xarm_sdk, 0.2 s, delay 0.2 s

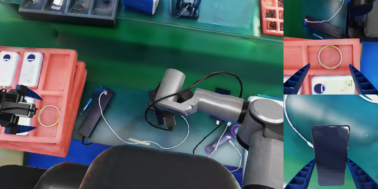R 318 -63 68, -1 0 -100, -39 92 0, 73. L 195 388 246, 2 -34 -94, -100 -4 -1, 95. Camera 142 -3 948, 24 3 -97, 14 -99 0
right.set_servo_cartesian([317.8, -63.5, 68.2, -180.0, -0.4, -157.0])
right.set_gripper_position(606)
left.set_servo_cartesian([194.7, 388.3, 246.2, -179.2, -20.1, -88.2])
left.set_gripper_position(791)

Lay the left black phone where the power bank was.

right.set_servo_cartesian([296.4, -24.2, 51.4, -180.1, -0.3, -171.9])
right.set_gripper_position(265)
left.set_servo_cartesian([196.7, 388.4, 246.9, -179.0, -20.1, -88.4])
left.set_gripper_position(795)
